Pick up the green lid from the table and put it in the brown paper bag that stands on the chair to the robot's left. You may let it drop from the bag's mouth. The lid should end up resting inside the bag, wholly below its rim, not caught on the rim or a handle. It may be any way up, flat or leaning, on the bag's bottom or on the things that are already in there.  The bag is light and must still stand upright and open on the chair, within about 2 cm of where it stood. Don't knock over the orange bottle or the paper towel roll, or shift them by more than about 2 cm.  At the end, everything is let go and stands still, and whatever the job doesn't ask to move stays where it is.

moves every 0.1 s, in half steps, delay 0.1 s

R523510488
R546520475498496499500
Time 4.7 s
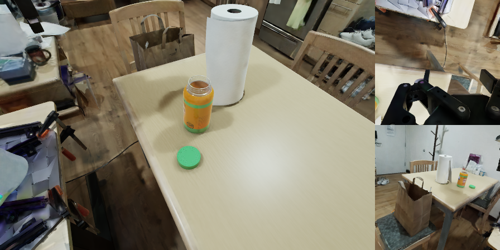C550 R403551369486598512436482575088e332473273

R570532461499494497500
R587538454498492495500
R592540452498490495500
R592540452498490495500
R593540454498488495500
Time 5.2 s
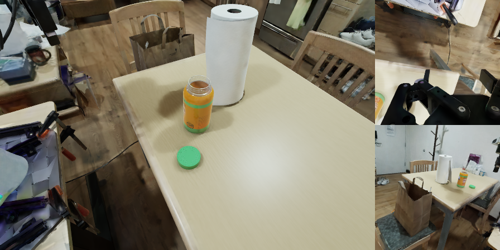C550 R415557362486598511433483572088e335470276

R590538455496488494500
R591538453496486494500
R592538452496486494500
R594536452496486494500
R597534451496486494500
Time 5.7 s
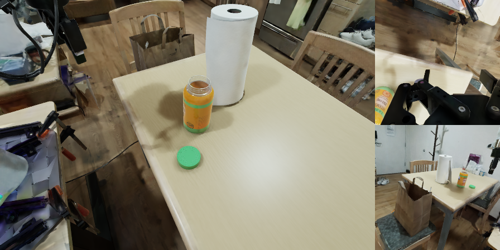C550 R430565353488599509428485568088e342466282

R598534452494484493500
R598532452494484493500
R598534452494484493500
R598534452494484493500
R598536452494484493500
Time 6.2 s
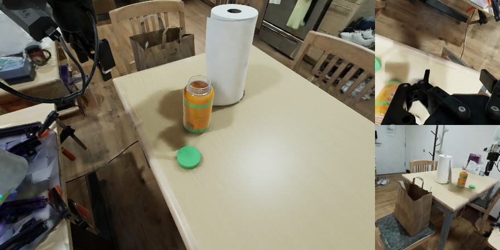C550 R445572345491599507422489562088e352462288

R598536452494484493500
R598538452494484493500
R597538451494484493500
R597540450494484493500
R597542450494484493500
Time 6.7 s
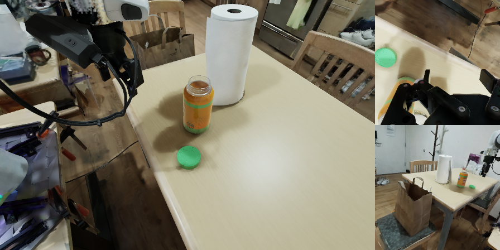C550 R458578338494600505417492556088e363459294

R597542450494484493500
R597544450494484495500
R597546450494484495500
R597546450494486495500
R576534464495490496500
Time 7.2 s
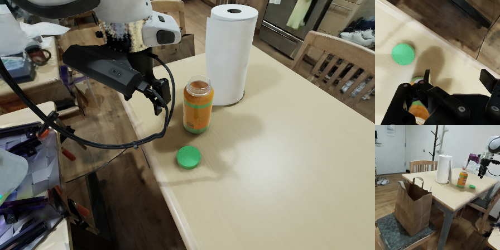C550 R474587329496600503412496548088e377459301

R573536465495490496500
R577538467498490495500
R583544463500490496500
R586554460500492496500
R586560460500492496500
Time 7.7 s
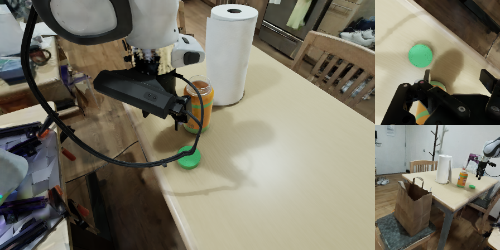C550 R485595323498600500410498543088e389462307

R579558466500494496500
R564546474
R552542482
R543536488
R535534491
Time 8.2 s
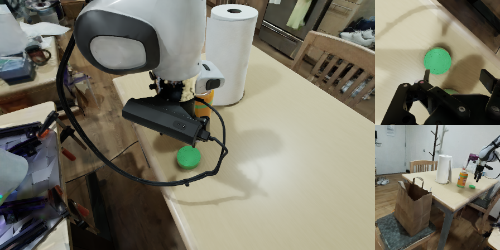C550 R494604318499600499409499541088e401466312

R529530493
R527524494
R526520496
R525516498
R525516498
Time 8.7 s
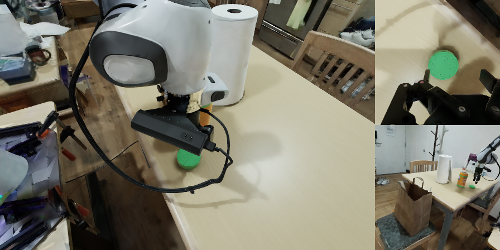C550 R496609316499600499409499541088e406469314

R522516499
R521512498
R518508499
R517502501
R517500501
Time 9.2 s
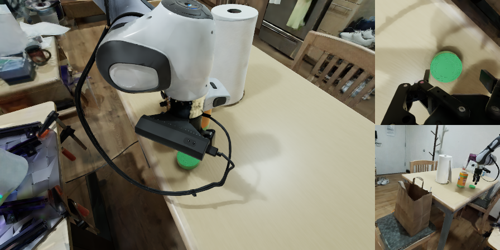C550 R497612316498600499409499541088e408470315

R516498503
R514498502
R513498501
R507500499
R504500500
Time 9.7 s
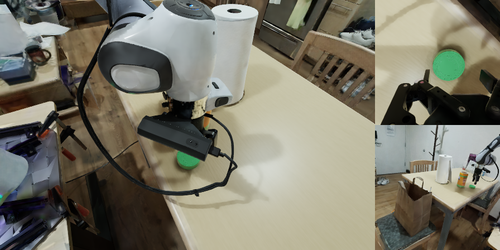C550 R498612316500600500409500541088e408471315

hold
hold
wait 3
R503520499
R505534498
R506546496
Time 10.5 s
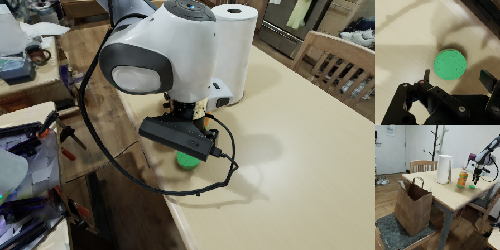C550 R499612316500600500409500541088e409471315

R506538496
R506534496
R507528499
R504524500
R504522500
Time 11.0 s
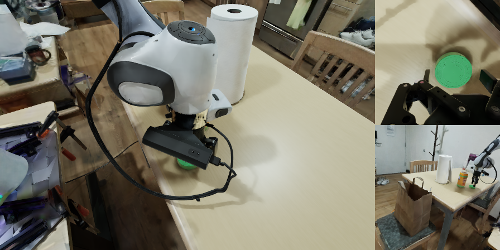C550 R499620316500600500409500541088e414475317

R503520499
R503518499
R502516501
R502516501
R502510501500500500460
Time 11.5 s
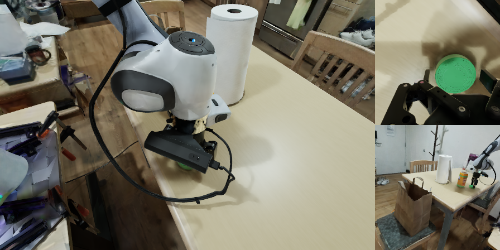C550 R499623316500600500409500541088e416476317

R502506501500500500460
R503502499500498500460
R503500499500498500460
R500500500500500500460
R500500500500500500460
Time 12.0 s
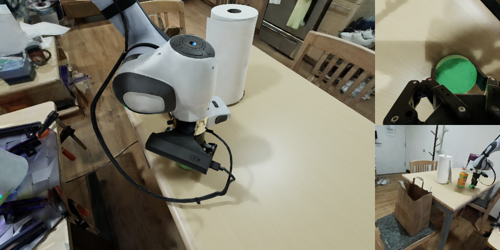C550 R500624316500600500408500540069e417477318

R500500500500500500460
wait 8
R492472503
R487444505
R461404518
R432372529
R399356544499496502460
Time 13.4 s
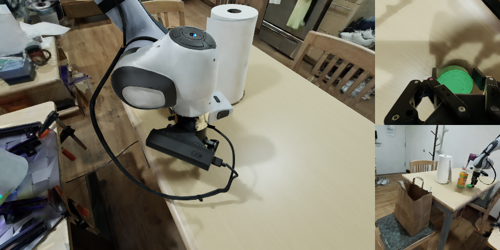C550 R500617318502600500408501540057e412474316

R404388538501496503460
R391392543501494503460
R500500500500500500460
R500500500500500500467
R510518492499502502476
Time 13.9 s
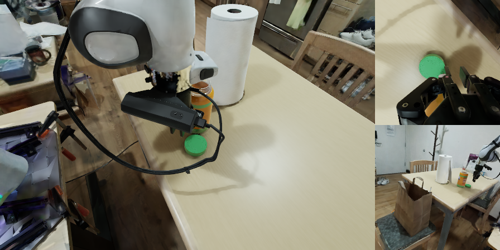C550 R492602325503600503407502537019e398465312

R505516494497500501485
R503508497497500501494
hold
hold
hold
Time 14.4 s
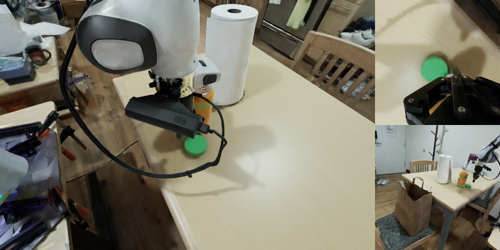C550 R493604324502600502407502537000e400466313

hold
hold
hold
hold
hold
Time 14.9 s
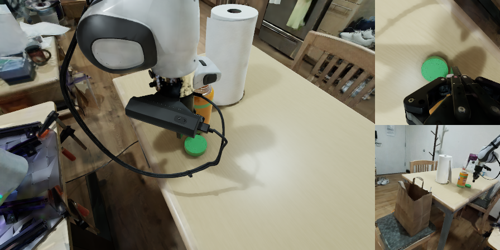C550 R494604324503600501407502537000e400466313

hold
R517510497507498499540
R531518494512496497540
R535520491514496498540
R539524491512498497540
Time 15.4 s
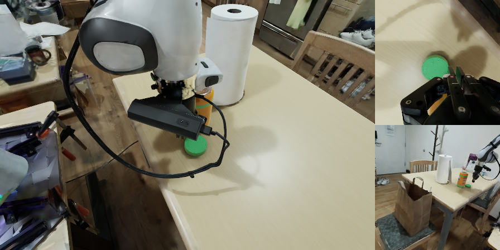C550 R496605323503600506407500536019e402467314

R538524499511498496540
R537522506511498496540
R533520509511496496540
R530516507509498495540
R526514505509498495535
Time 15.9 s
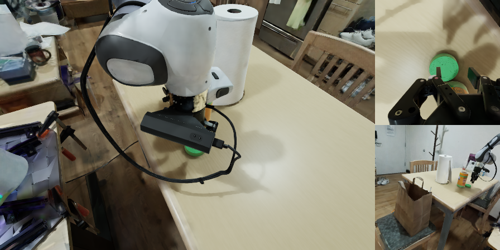C550 R501609323503599511406499535061e407470315

R524512504509498495527
R524512504509498495518
R523510504506498496510
R516508503506500496500
R512504503
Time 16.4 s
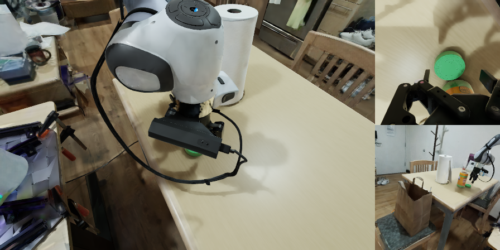C550 R504611324504599514406499534088e410472315

R507502503
R506500501
R506500501
R504500500
hold
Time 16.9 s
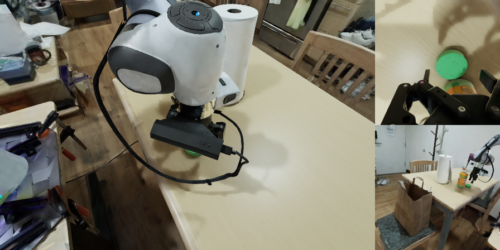C550 R505611324505599516406499534088e411472314

hold
hold
hold
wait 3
R498522505
R498538510
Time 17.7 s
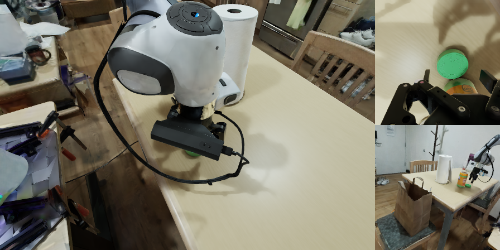C550 R505611324506599516406500534088e412473314

R497548512
R499542508
R500536504
R505528504
R507522503
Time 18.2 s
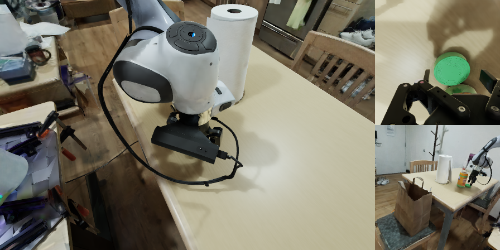C550 R504619326505599516406500534088e415475316

R509520504
R509520504
R507520503
R507518503
R507516503
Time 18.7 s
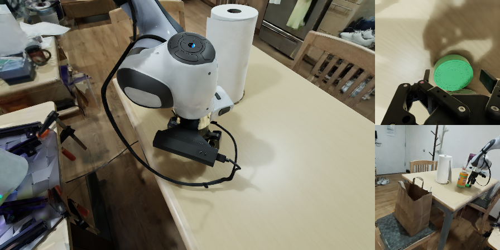C550 R504622327505599516406500534088e417477317

R507510503500498500460
R507506503500498500460
R507502503500500500460
R506500501500500500460
R504500500500500500460
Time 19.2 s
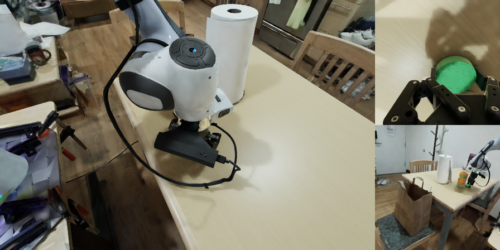C550 R504624327505599516406500534069e419478317

R504500500500500500460
R504500500500500500460
hold
hold
hold
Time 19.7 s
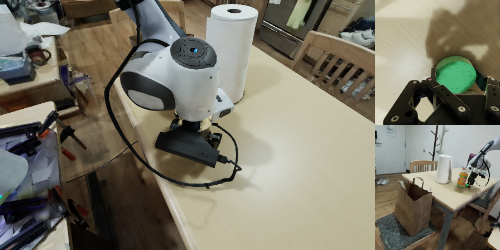C550 R505624327506599516406500534069e418478317

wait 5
R488472497
R480446495
R451406496
R418374496
R387358508499496502490
R396388512
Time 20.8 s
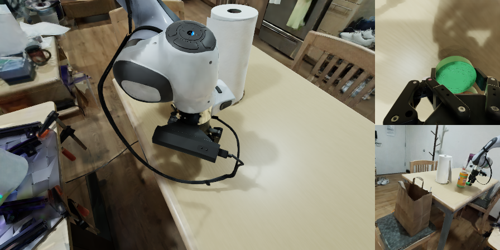C550 R502613327506599516406501533069e410473314

R383392522499494502490
R374400535497490501490
R366398549497486501490
R392420541500490500490
R403430544500490500490
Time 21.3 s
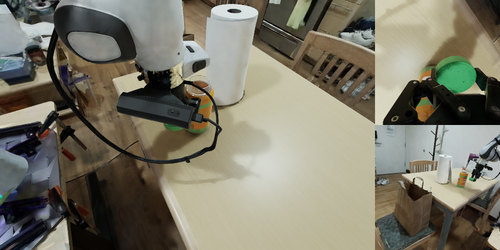C550 R486595334506599516403502526069e391462309

R412442544498490499490
R415446552498490499490
R430458543498492499490
R432460548498492499490
R434460554498490499490
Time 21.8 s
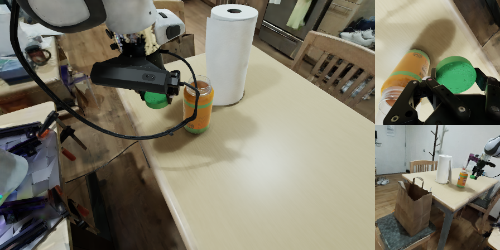C550 R477587344506598516402503520069e378459305

R433458566496488500490
R442466551497492501490
R447468555496490498490
R448472558496490498490
R445472568496488498490
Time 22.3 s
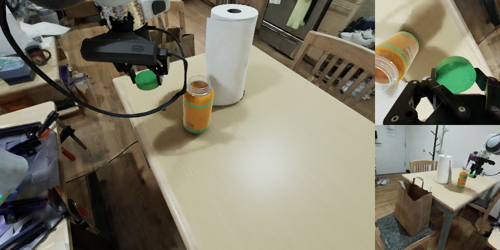C550 R470582356506598516401504512069e372459304

R451476555496490498490
R456476559496488498490
R460476563496488498490
R460474574496486498490
R467478560496490500490
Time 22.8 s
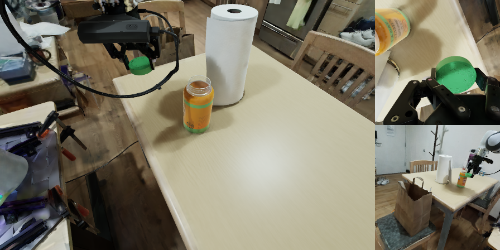C550 R463579370507598517400506503069e370459305

R469482565494488499490
R473486569494488499490
R473488580494486499490
R478494564494490499490
R480496568494490499490
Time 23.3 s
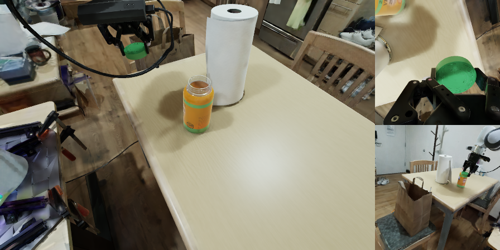C550 R458576384507598517400508494069e371459307

R481498571494488499490
R480498583494486499490
R485500563494490499490
R485502568494490499490
R486502570492488499490
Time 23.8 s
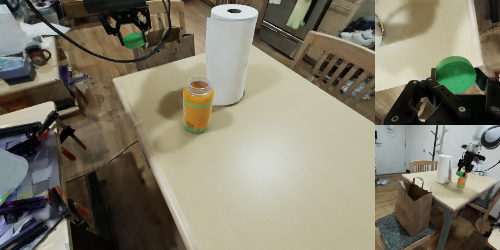C550 R455575397507598518401509486069e374459311

R483502582492486499490
R484502565494490499490
R484504570494490499490
R487506573495490498490
R485506583493488497490
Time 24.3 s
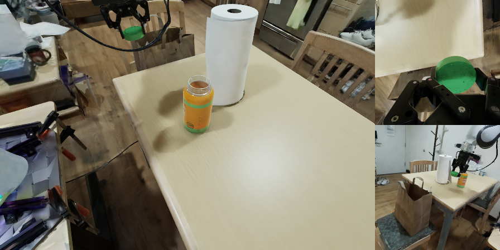C550 R452575412506598517403510477069e379461318

R487506569493492497490
R487508573493490497490
R490510576493490497490
R487512586493488497490
R489512572494492499490
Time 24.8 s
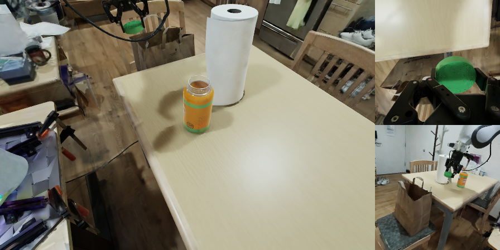C550 R449576426507598517406512469069e384464325

R492516575494492499490
R495518579493492497490
R494518587493490497490
R494514567493494497490
R497520571493494497490
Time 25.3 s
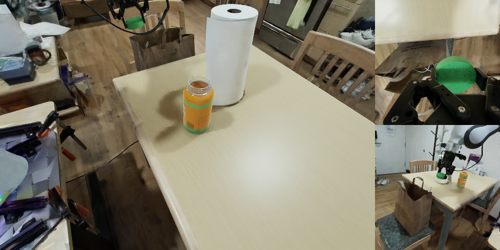C550 R447579441506598517408512462069e390469334

R499524574494494495490
R501528586494492495490
R498524572493494497490
R504530574493494497490
R509536577494494495490
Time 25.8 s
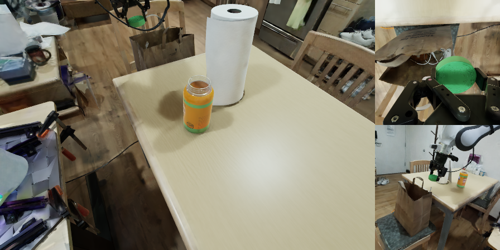C550 R446583453506598517410512458069e395474342

R512542585494494495490
R512536567494496495490
R516544566495498496490
R523550565495500496490
R530558570494502495490
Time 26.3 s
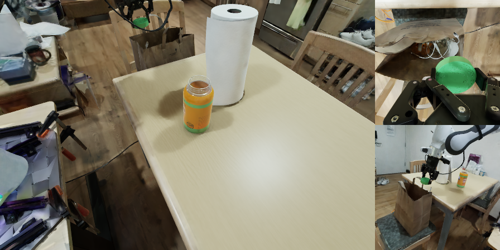C550 R448590467505598517412512454069e400485352

R525548555494502495490
R529556553494502495490
R533564548494502493490
R535568544494502493490
R530560540493500492490
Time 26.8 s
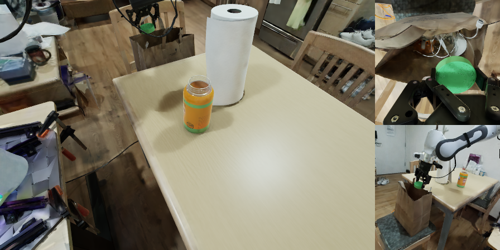C550 R453601475504598517412512455069e405497360

R524556530493500492490
R518548523494500493490
R512542517494500493490
R510534511494498493490
R508528510495498491490
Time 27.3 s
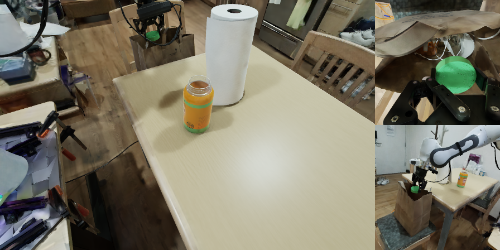C550 R456610479503599517411511456069e408506365

R507522510495498491490
R507520510495498491490
R507520510495498491490
R506520507495498491490
R506518507495496491490
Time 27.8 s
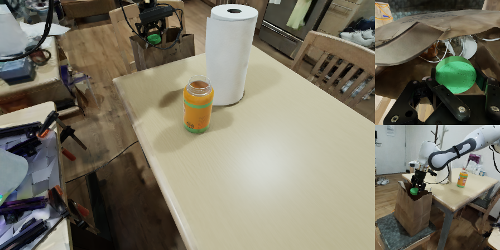C550 R457614480503599517411510456069e408509366

R504512506496496489490
R504508506496496489490
R502504505496496489490
R502502505496496489490
R502500505495498491490
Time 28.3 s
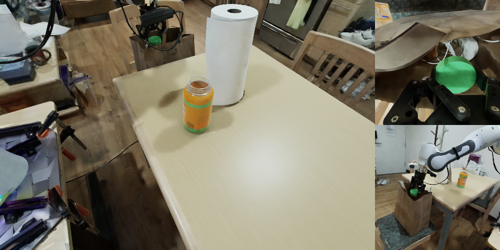C550 R457616480503599516411510456069e408511367

R502500505495498491490
R500502504497498492490
hold
hold
hold
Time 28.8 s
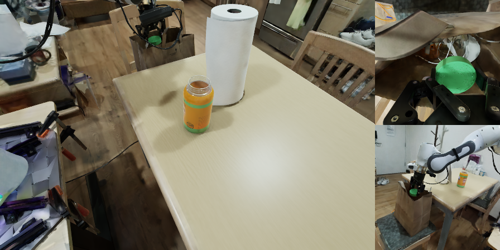C550 R457616481507599515413514453069e407511368

hold
hold
hold
hold
hold
R498500499499500502519
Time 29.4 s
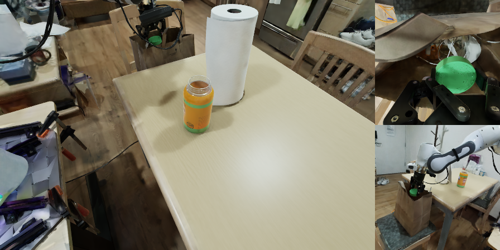C550 R458616480508599515412514454069e407512368

R498500499499500502519
R498500499499500502519
R498500499499500502513
R498500499499500502505
hold
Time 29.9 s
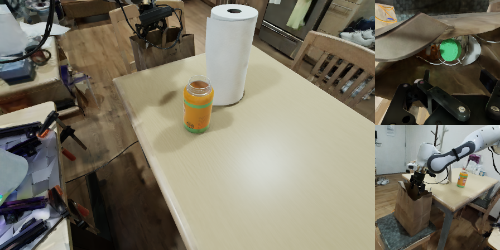C550 R458616480508599514412514454087e407512368

hold
hold
hold
hold
hold
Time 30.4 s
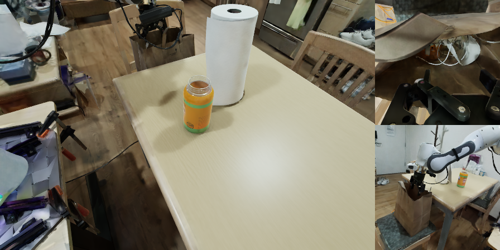C550 R457616480507599514412513454087e407512368

hold
R498468499
R496438498
R494396495
R492362490
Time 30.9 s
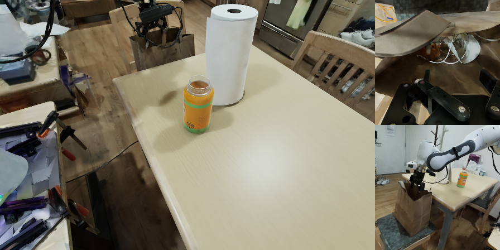C550 R458611482507599515412513455087e406510367

R490346484
R487346481
R487394481
R486442483
R487482485
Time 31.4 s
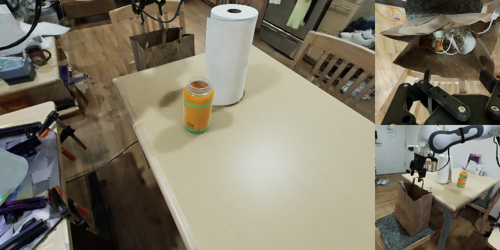C550 R458588481509599515412515455087e404501364

R488502488
R488504488
R489500491
R494494493
R498490495
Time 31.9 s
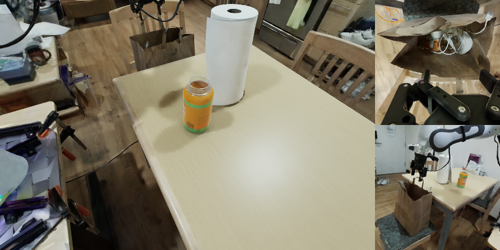C550 R456588480507599514412512455087e404500363

R500490496
R501494498
hold
hold
R503504503
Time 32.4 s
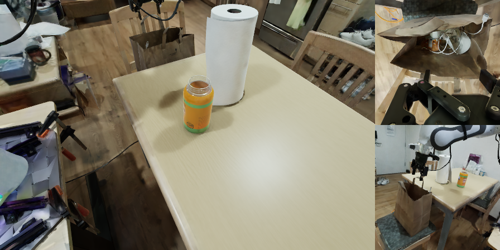C550 R456587479507599514412512454087e404498362

R503504503
R500502504
R500500504
R500500504
hold
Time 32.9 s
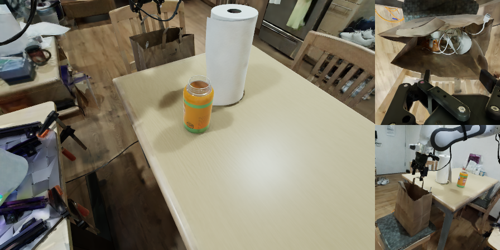C550 R456587479507599514412513454087e404498362

hold
hold
hold
hold
hold
